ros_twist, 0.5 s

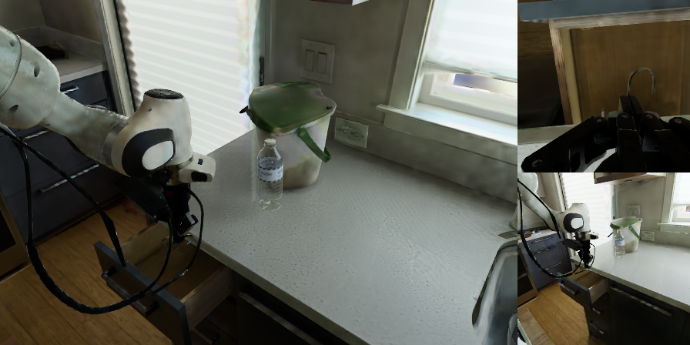R 476 91 30, -4 1 -100, 7 100 1, 1. Camera 95 -484 638, 63 55 -55, 66 -75 0

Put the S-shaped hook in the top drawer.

twist: {linear: {x: -0.013, y: 0.041, z: -0.038}, angular: {x: -0.01, y: 0.01, z: 0.04}}
gripper: {position: 0.000}
